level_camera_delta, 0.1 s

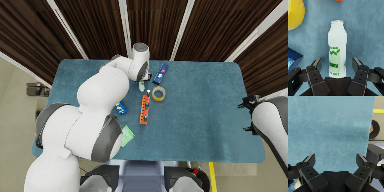R 420 549 102, 0 100 0, 1 0 -100, 85. L -21 818 417, -1 100 -3, -100 -2 -10, 62. Camera 848, 0 94 34, 100 0 0

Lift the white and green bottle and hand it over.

R500500500 L500509499502500499500
